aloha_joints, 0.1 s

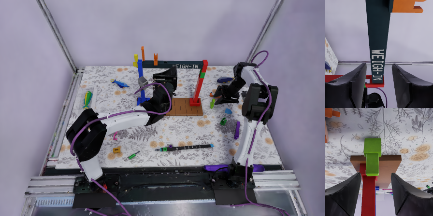R joints -10 129 109 -74 -15 81, 421 -303 77, -2 27 -96, -100 2 2, 48. L joints -53 99 69 30 -51 -91, 396 -36 317, 100 -3 1, -1 2 100, 41. Camera -199 42 899, 57 -4 -82, -3 -100 2
[-0.923, 1.734, 1.207, 0.522, -0.892, -1.586, 0.47, -0.179, 2.246, 1.896, -1.298, -0.264, 1.406, 0.55]

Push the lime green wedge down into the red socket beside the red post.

[-0.923, 1.734, 1.207, 0.522, -0.892, -1.586, 0.47, -0.173, 2.250, 1.871, -1.241, -0.269, 1.403, 0.55]
